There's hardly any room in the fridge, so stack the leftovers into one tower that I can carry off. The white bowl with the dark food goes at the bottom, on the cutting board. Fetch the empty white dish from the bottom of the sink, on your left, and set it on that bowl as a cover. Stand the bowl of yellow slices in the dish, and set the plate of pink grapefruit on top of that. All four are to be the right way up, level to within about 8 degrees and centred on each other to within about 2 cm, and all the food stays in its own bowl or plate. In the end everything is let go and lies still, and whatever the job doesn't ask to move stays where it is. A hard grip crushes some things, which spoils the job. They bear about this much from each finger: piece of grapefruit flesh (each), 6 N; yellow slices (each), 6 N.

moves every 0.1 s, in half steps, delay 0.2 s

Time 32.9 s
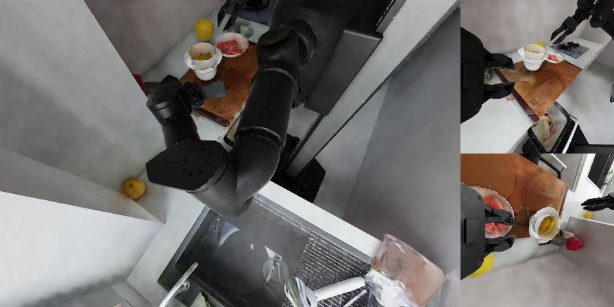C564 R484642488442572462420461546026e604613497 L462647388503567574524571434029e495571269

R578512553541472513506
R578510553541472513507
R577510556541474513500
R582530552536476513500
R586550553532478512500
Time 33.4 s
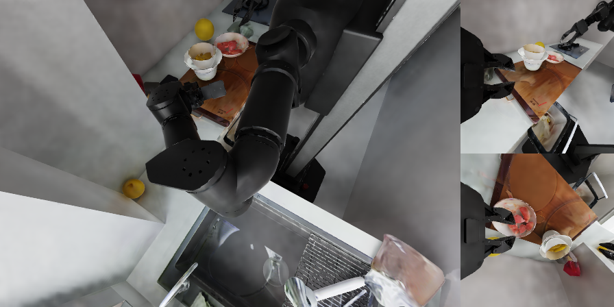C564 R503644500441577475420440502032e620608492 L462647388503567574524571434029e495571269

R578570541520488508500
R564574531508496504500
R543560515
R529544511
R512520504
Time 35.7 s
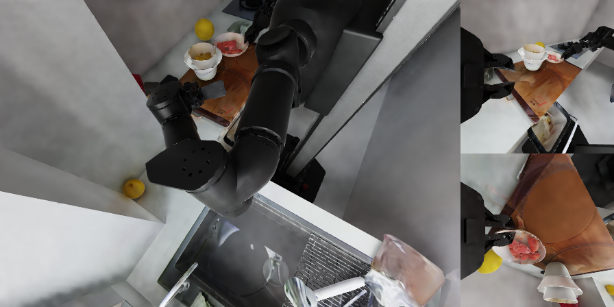C564 R514676507439577482426437479007e621622481 L462647388503567574524571434029e495571269

R498496501501500502494
R497496499
R497496499
R497496499
R498496501
R498496501
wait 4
R497486499
R497472499
R499450503500496500494
R499438503499494498494
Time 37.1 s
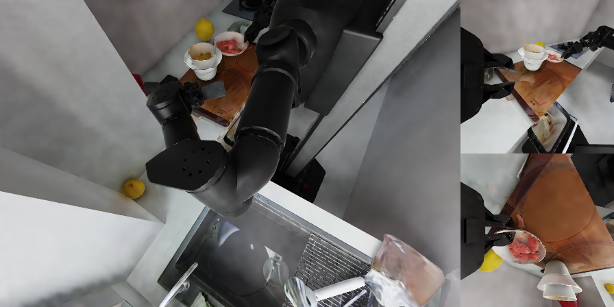C564 R514675507439577482426436479007e621622481 L462647388503567574524571434029e495571269

R489420506502486499494
R484410503502480499494
R480404505502476499494
R480408503502476499494
R470414492504478499494
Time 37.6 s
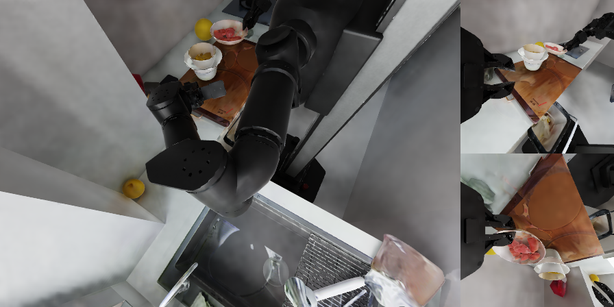C564 R511654506441576474430435471007e619611491 L462647388503567574524571434029e495571269

R462422477504478499494
R454446454502484499494
R450464441502490499494e465502514
R451488426499494498494e467530503
R445494422
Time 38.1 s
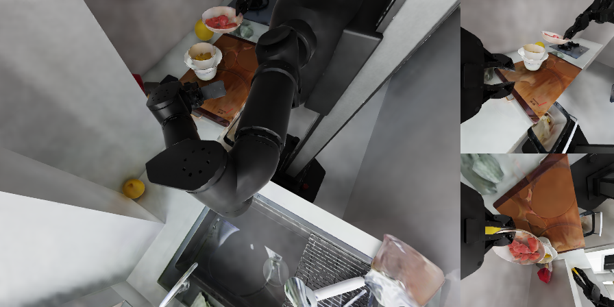C564 R502636499447577465435436458007e611595503 L462647388503567574524571434029e495571269

R450502422
R450504422
R450504422
R449504420
R455502427
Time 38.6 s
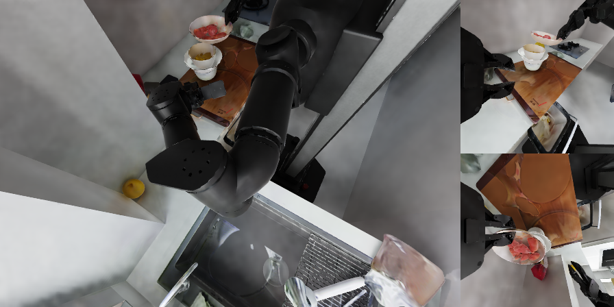C564 R489636480447577464435436458007e602604503 L462647388503567574524571434029e495571269

R460502433
R468502452
R477500464e468528486
R487500486e482518489
R494500496
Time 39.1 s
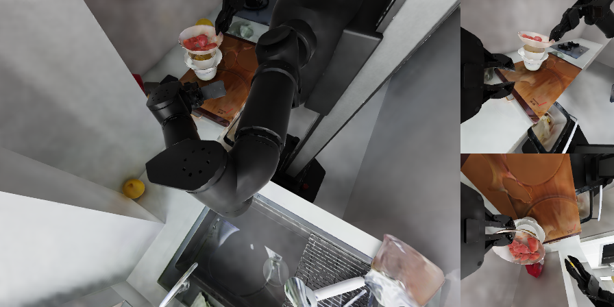C564 R479636465447577463436436458007e592612501 L462647388503567574524571434029e495571269

R499502503
R499502504
R499502503
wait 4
R502508499504500494494
R503516497507500491494
R502518493504500494494
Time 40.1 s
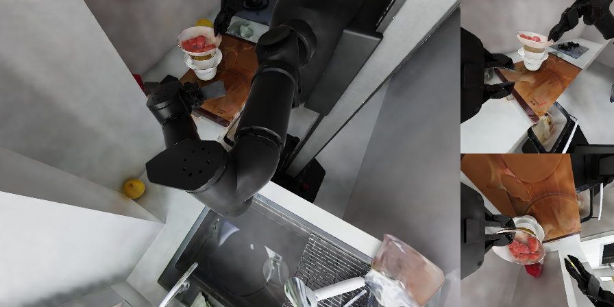C564 R478637463448578464435437457007e590615499 L462647388503567574524571434029e495571269

R500520494
R501514497
R501506497
hold
hold
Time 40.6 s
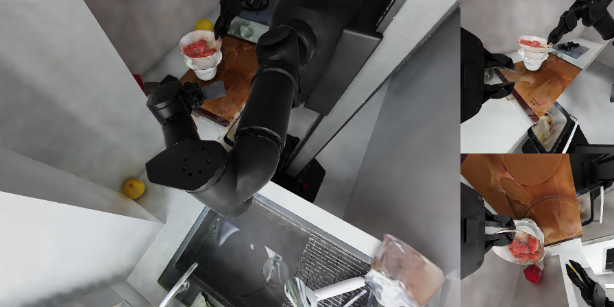C564 R478640463451580466433440456007e588615499 L462647388503567574524571434029e495571269

R502502499500498500524
R502502499500498500524
R501502502499500498520
R503504501501500497508
R503504501
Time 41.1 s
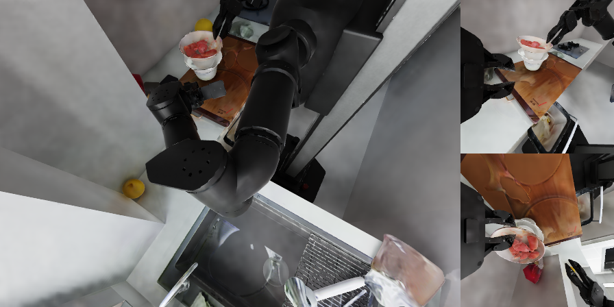C564 R478640462450580466434440455025e588615499 L462647388503567574524571434029e495571269

hold
hold
hold
R508486506
R517472511
R530450526
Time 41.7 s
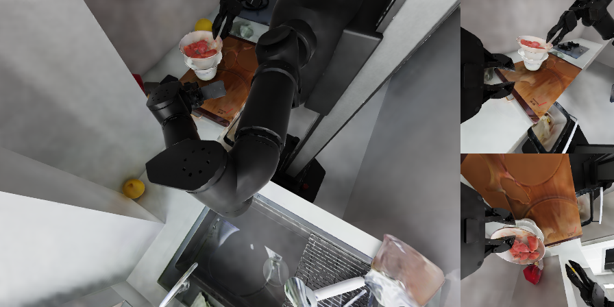C564 R479640463451580466433441455029e589615500 L462647388503567574524571434029e495571269

R542436534
R556446546501502502514
R566462551501502502514
R557482542502502499517
R543490532502500499510e544478498
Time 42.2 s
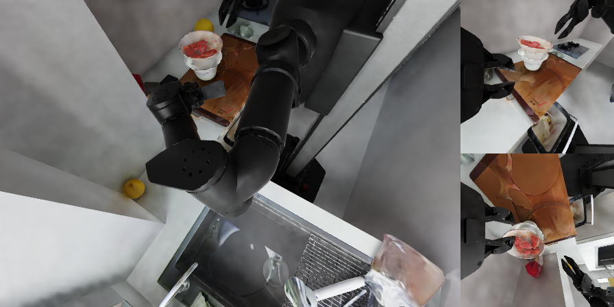C564 R489628470451580465434440456036e597607503 L462647388503567574524571434029e495571269

R524498513500500500506e520496495
R507502508
hold
hold
hold
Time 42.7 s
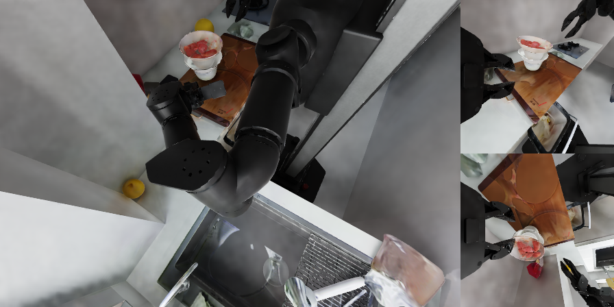C564 R496626475450580466434440456049e606602503 L462647388503567574524571434029e495571269

hold
hold
hold
hold
hold
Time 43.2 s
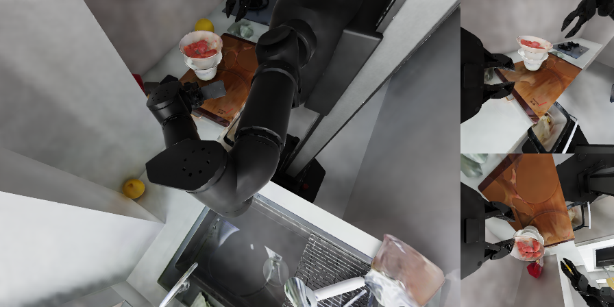C564 R496626475450580466434440456049e606602503 L462647388503567574524571434029e495571269

hold
hold
hold
hold
hold
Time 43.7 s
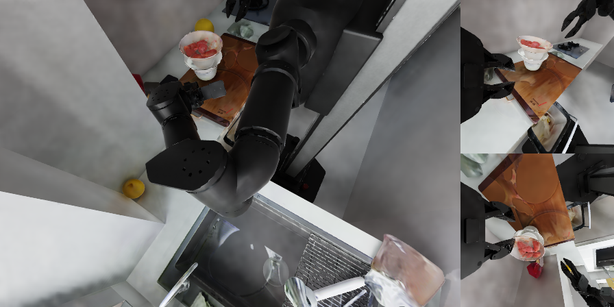C564 R496626475450580466434440456049e606602503 L462647388503567574524571434029e495571269

done
